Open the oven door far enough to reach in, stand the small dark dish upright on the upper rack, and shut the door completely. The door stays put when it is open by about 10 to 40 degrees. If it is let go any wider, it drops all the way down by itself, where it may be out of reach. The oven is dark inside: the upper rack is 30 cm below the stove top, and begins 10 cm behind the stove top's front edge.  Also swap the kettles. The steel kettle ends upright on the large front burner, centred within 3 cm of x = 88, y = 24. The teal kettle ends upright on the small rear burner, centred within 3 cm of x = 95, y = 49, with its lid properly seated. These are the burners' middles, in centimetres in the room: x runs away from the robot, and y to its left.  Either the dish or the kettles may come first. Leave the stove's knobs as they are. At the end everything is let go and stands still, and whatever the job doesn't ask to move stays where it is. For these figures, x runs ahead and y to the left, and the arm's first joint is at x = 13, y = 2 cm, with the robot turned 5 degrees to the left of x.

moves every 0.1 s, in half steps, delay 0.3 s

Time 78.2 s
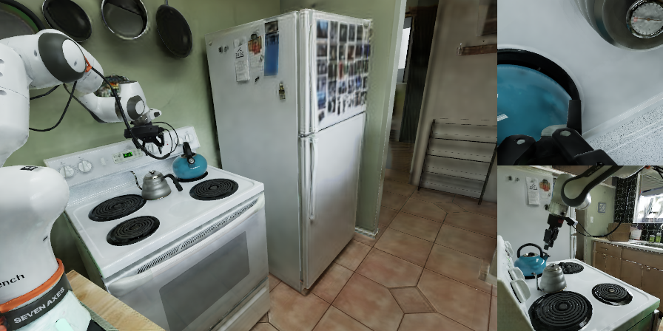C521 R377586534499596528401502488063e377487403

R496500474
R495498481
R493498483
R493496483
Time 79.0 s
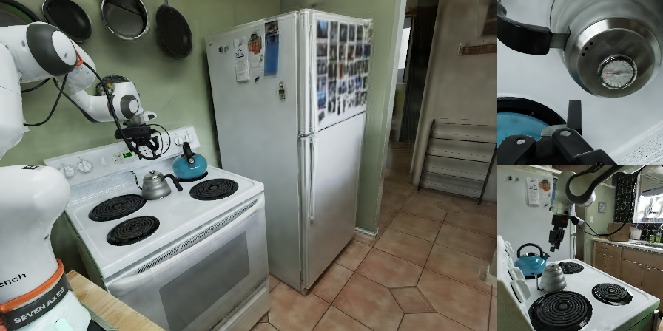C521 R373587523499598519400500496063e376483399

R501500504
R501502506
R501504506
R499502506
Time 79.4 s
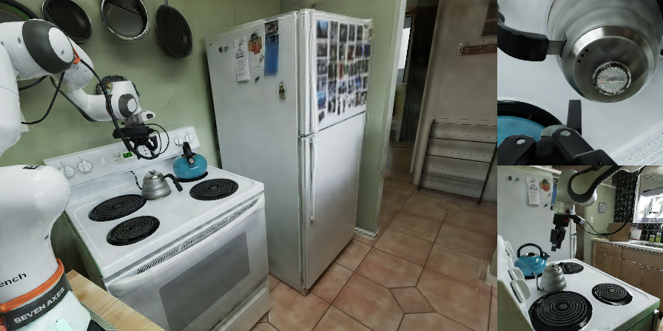C521 R373587521499598519400500495063e376481397

R499502506
R499502506
R499502504
R499502504
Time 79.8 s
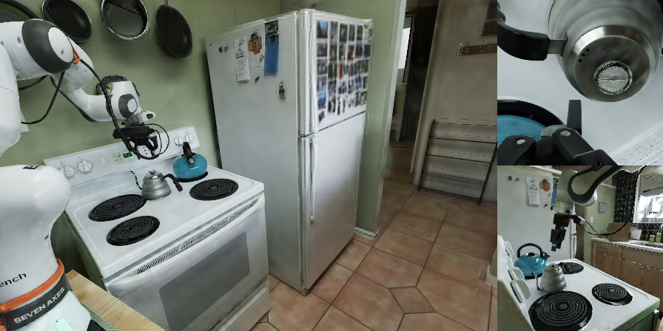C521 R373587522499598520400500495063e376481397

R499504504
R501504504
R501504504
R501502504
R499502504
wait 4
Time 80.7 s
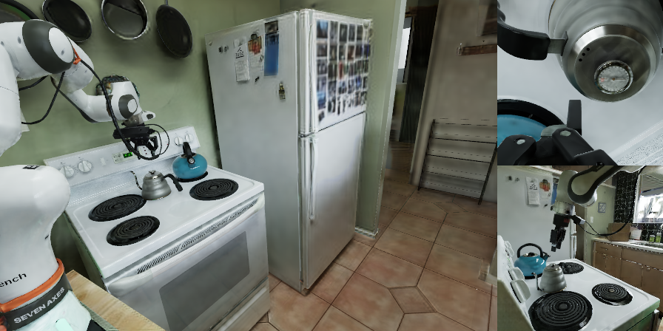C521 R373587522499598520400500495063e376481397

R499514506
R499530508
R499566516
R498594525
R496598525
R496588525
R496566523
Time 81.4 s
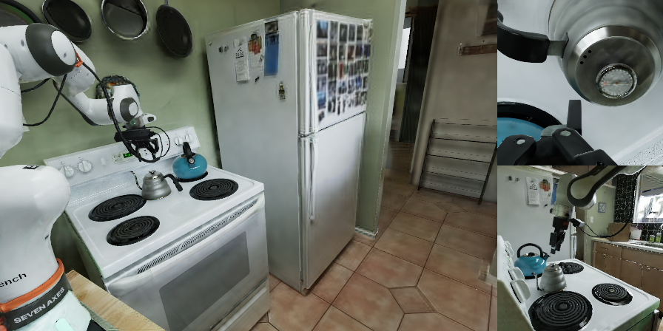C521 R373590523500598520400500495063e375483399

R497548519
R496524515
R497508509
R497498505
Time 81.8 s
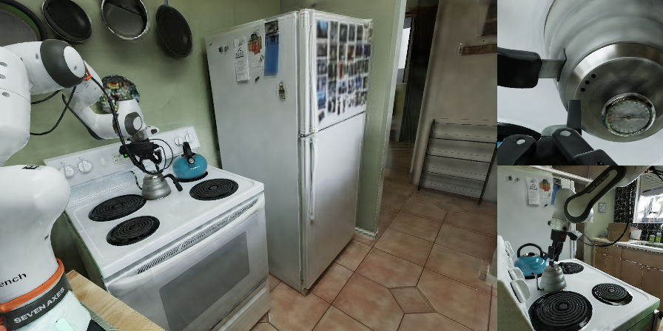C521 R373606525501598520400502495063e374490406

R496494503
R496496501
R496498499
hold
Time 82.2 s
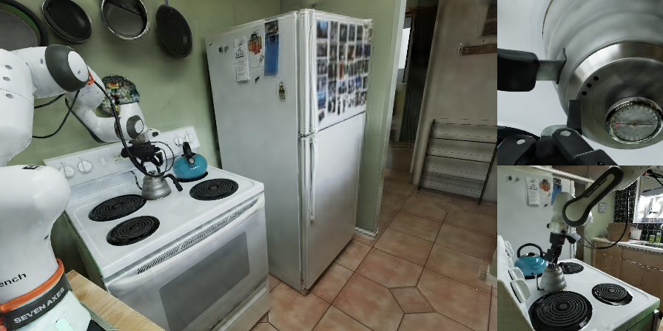C521 R373608527501598520400502495063e374492408

hold
hold
hold
hold
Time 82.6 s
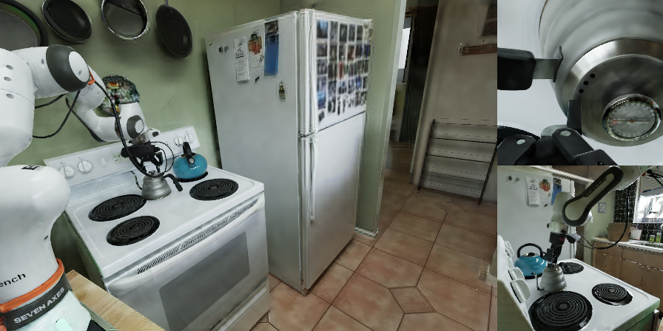C521 R373608527499598520400500496063e375492408

R500498498500496500460
R500498498500496500460
R502498498500498500460
R502498498500500500460
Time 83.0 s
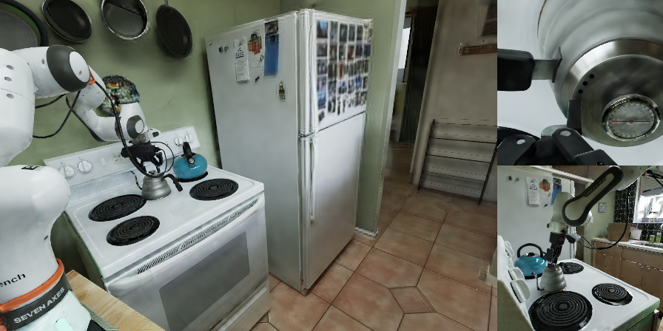C521 R373608527499598520400500496062e375492408

R500498498500500500460
R500498498500500500466
R500498498500500500466
R500498498500500500466
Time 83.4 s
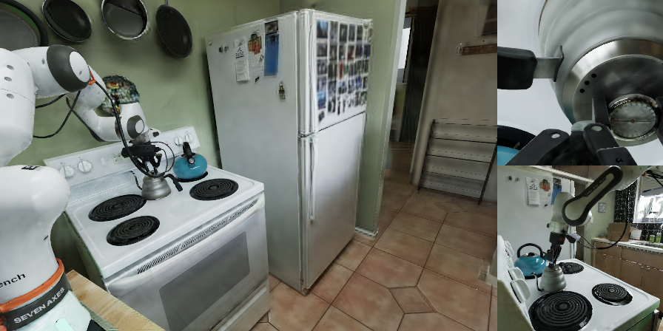C521 R373608527499598520400500495034e375492408

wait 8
R502486498
R506472497
R516444499
R528416500
R561416500
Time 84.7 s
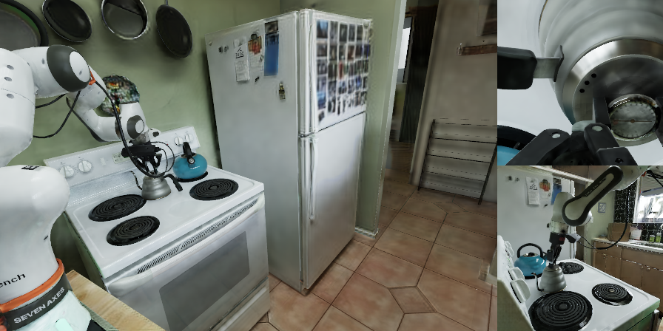C521 R373608527499598520400500495034e375492408

R587426502
R624452504
R649476506
R666490510
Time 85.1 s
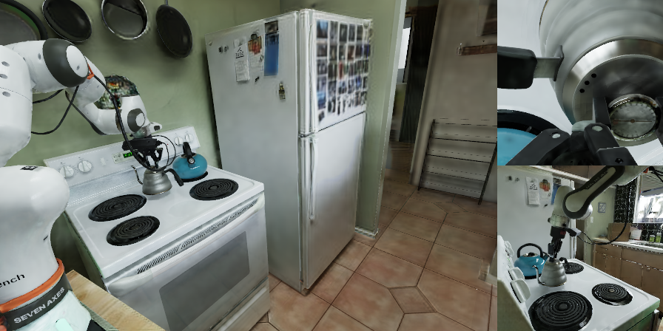C521 R375601527498598520400499495034e376489406

R671494515
R668494522
R665496530
R660500535
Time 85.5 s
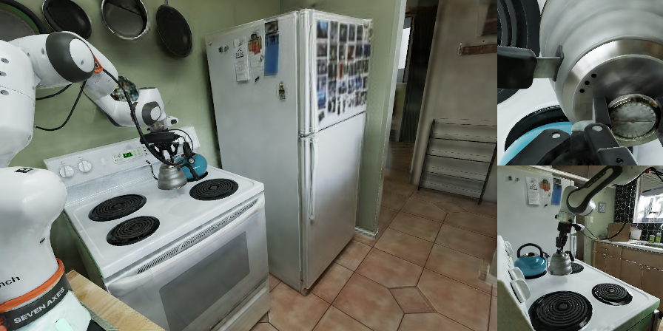C521 R396595526499598520400500495034e383487404

R658502537
R634508537
R611512537
R572528535
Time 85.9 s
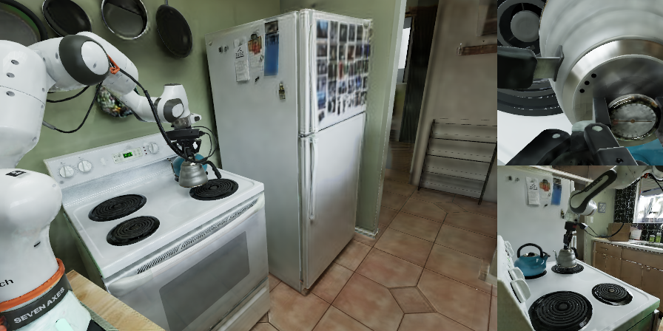C521 R425594526499598520400500495034e393490405

R544542533
R519544531
R509538529
R506528527
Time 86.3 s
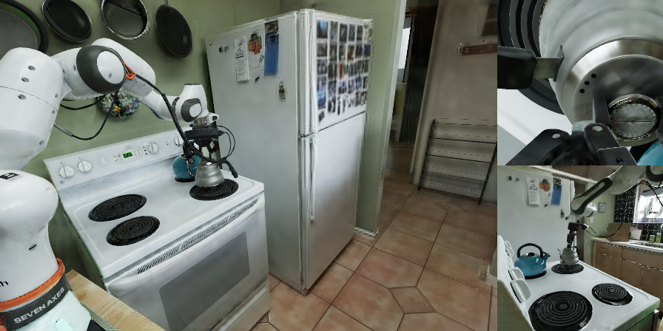C521 R442596527499598520400500495034e400495408

R508522527
R510518525
R510516525
R510512525
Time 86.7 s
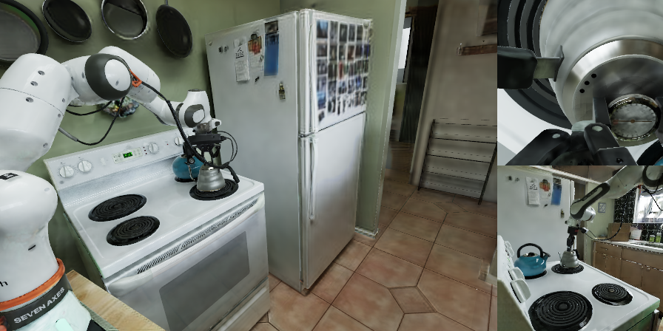C521 R443602527498598518400499495034e401499411

R510506525
R512506522
R512506522
R512506522
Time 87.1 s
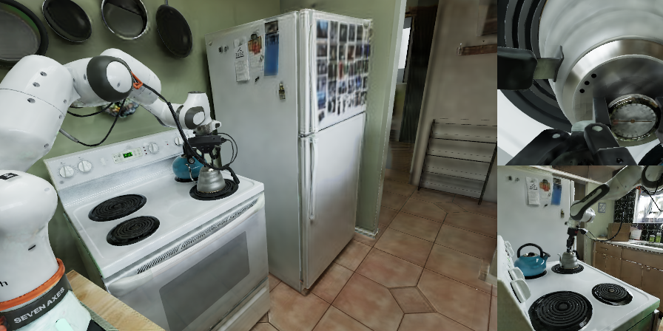C521 R443604528498598518400499495034e402500411

R510506523
R509506519
R506506513
R503506508
R502504502
R500504498
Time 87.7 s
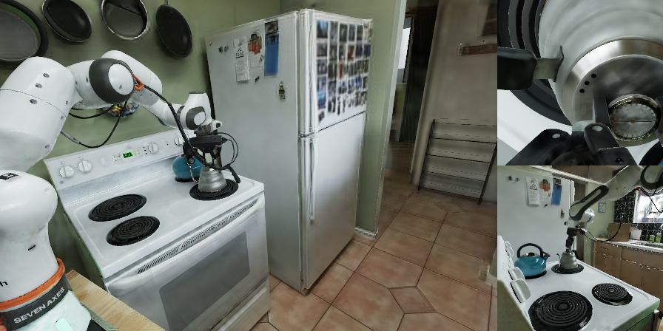C521 R444604530498598520400499495034e402501412

R499504496
R499504496
R499504496
R499504496
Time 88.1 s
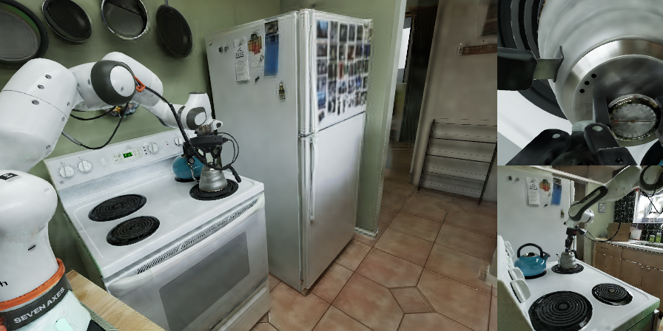C521 R444604531499598520400500495034e402503413

R499504496
R499504496
R499504496
R499504496
R499504496
R499504496
R499504496
R499504496
R499504496
R499504496
R499504496500500500522
R499504496500500500522
R499504496500500500522
R502500498500500500517
R500496500500500500509
R500492502
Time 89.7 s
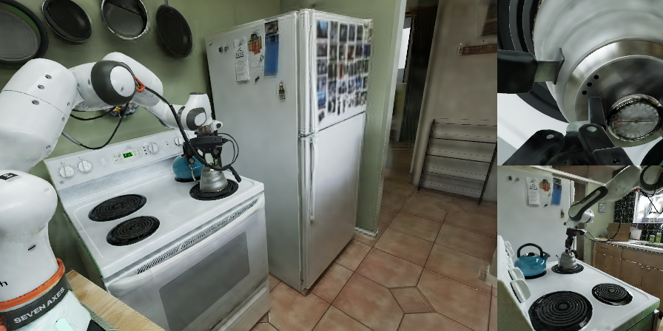C521 R444605531498598520400499495043e402503413

R498492502
R498492502
R498492502
R498492502
R498492502
R498492502
R498480500
R498470498
R496440490
R497416482
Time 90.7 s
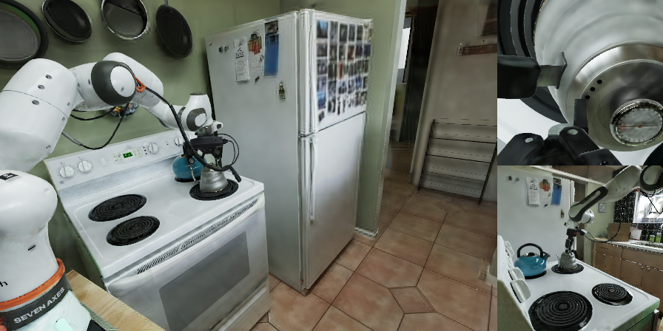C521 R444605530499598520400500495056e402502412

R491392455498500500532
R487380429496500501532
R482386404494500499530
R480396388492500499522
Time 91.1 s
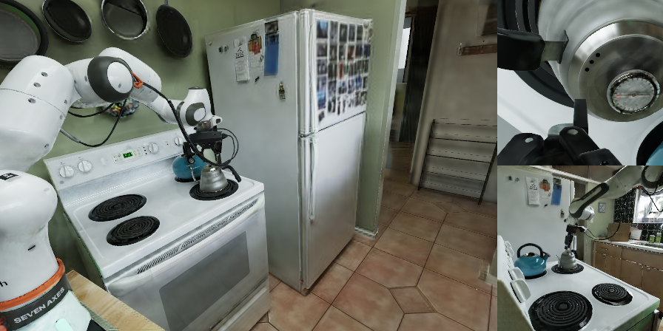C521 R444597532499597522400500495057e402499410

R483426395492500499513
R486452411492500499505
R493480434493500497500
R498500452493500497500
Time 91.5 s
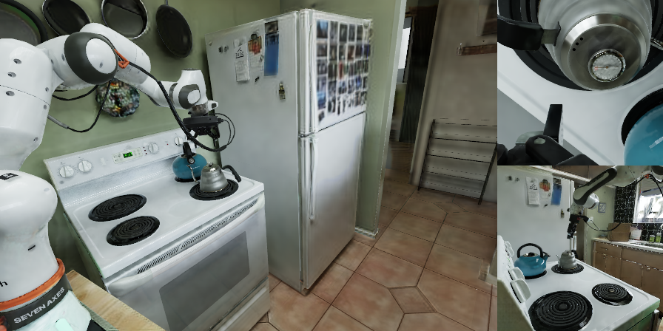C521 R442579525498597523400499495086e399488402

R503508467493500497500
R506510475493500497500
R507508481495500495500
R507506483495500495500
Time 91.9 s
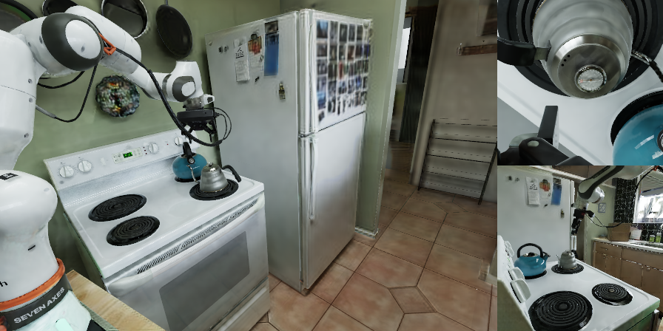C521 R440574518497597523400498495088e397481395

R506502485
R502498489
R499496494
R498498498
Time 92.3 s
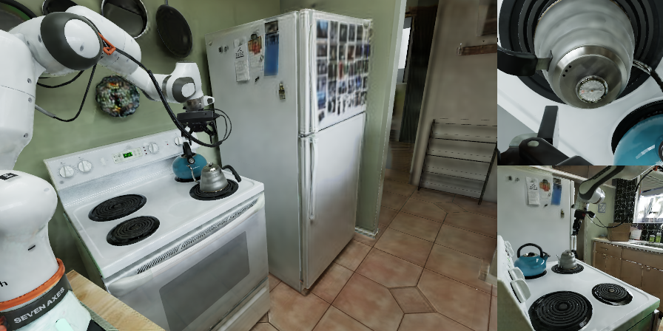C521 R440575516498598521400499495088e397481395

hold
hold
hold
hold
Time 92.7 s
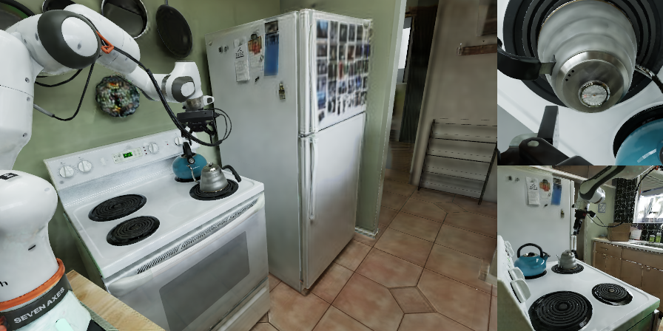C521 R441575515499598520400500494088e397481394

hold
hold
hold
hold
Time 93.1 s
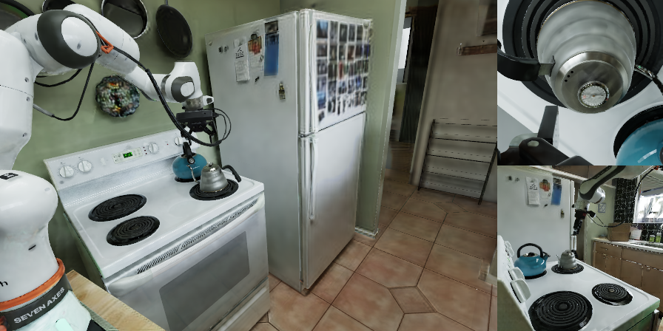C521 R441575515499598520400500495088e397480394

hold
hold
hold
hold
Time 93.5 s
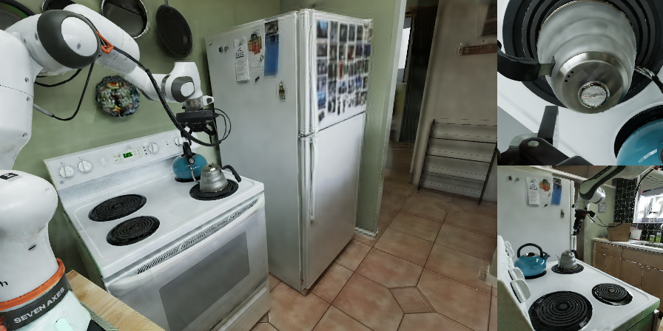C521 R441575515499598520400500495088e397480394

hold
hold
hold
hold
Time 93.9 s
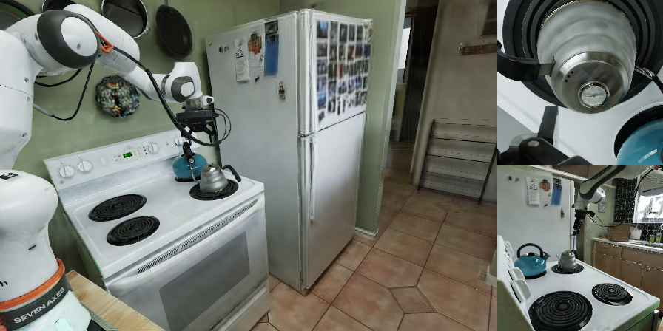C521 R441575515499598520400500495088e397480394

done
